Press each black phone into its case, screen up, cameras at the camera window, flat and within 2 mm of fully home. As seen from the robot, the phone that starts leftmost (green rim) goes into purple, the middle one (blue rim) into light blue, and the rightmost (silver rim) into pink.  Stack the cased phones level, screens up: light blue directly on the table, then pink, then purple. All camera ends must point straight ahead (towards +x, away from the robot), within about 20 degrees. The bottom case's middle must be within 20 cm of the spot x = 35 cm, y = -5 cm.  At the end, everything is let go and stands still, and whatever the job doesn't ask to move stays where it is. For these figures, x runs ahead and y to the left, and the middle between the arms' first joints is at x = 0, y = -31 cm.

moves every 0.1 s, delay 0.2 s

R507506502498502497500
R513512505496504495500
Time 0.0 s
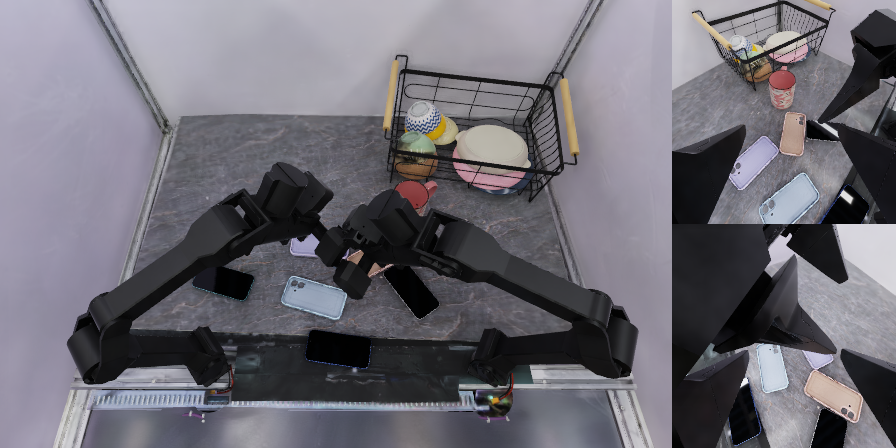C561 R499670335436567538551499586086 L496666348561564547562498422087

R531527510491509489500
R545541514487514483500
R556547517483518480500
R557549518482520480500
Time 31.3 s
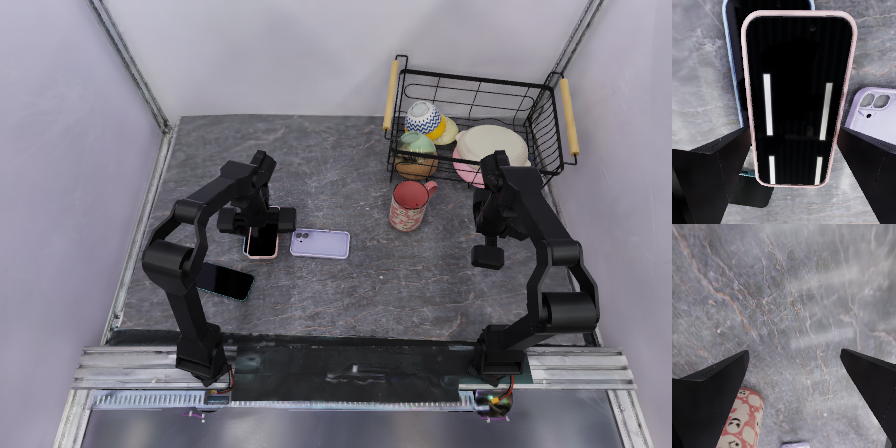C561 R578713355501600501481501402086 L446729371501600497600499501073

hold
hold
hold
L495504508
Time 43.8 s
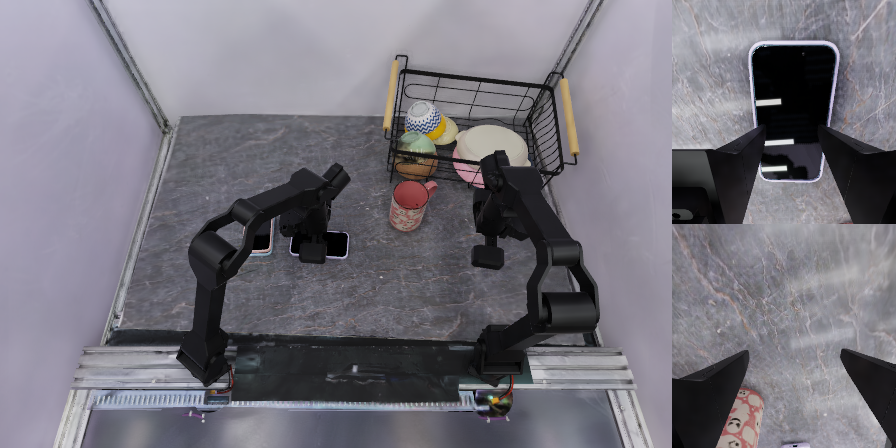C561 R578713355501600501481501402086 L483732368501600501509499600056

L501501500500500500523
L500502500
L500505501
L500508500
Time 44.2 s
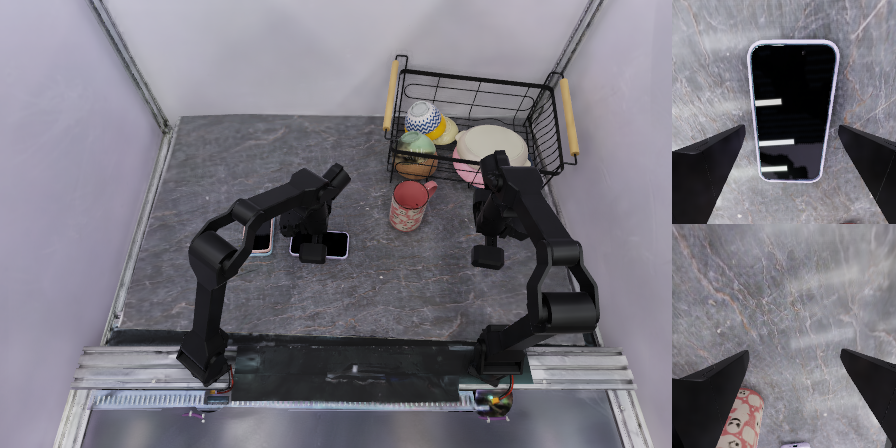C561 R578713355501600501481501402086 L483733368501600501510499600086

L500510501
L500510500
L500505500
hold
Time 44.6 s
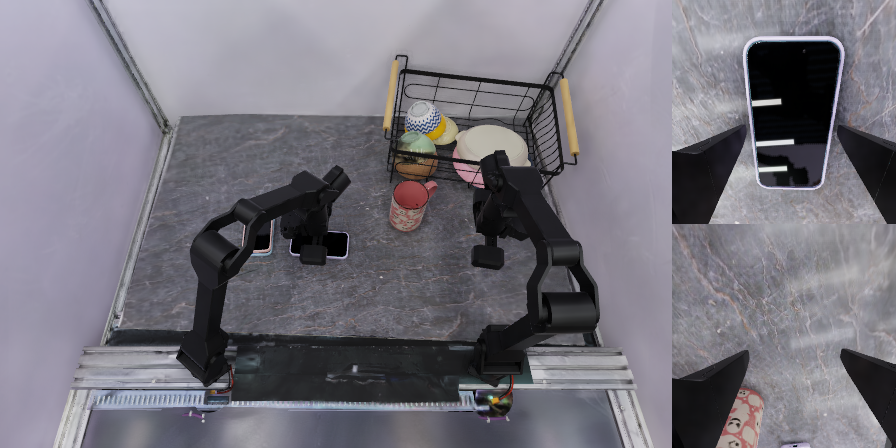C561 R578713355501600501481501402086 L483736368501600501510499600085

hold
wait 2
L500501500500500500481
L500501500500500500481
L500500500500500500493
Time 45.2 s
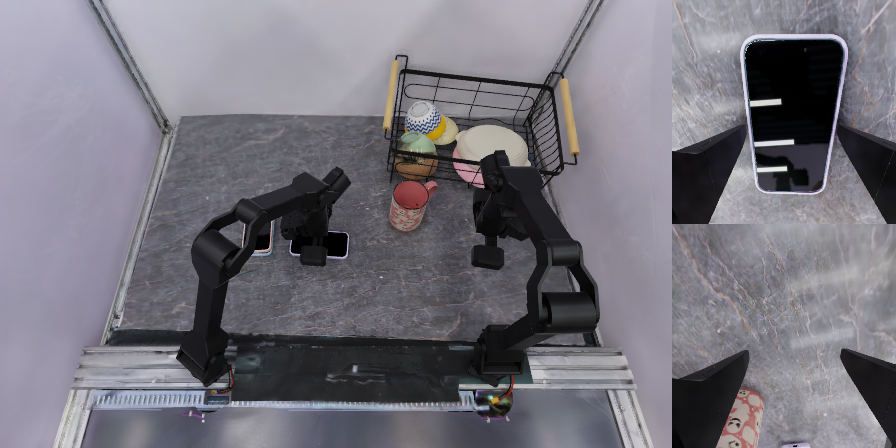C561 R578713355501600501481501402086 L483736368501600501510499600074

L501500501500500500494
L500500501500500500494
L501499500500500500494
L500500500500500500504
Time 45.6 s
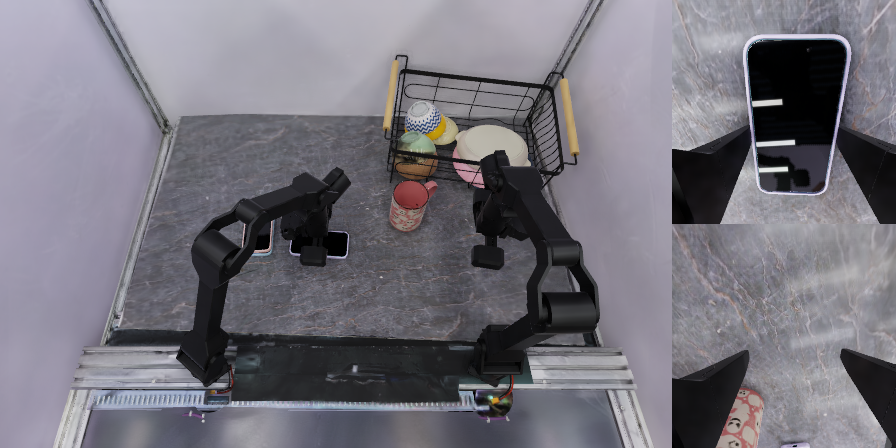C561 R578713355501600501481501402086 L483736368501600501510499600073

hold
L499489500
L500478499
L493470501501508500500
L485468501501517500500
L473480505501531501500
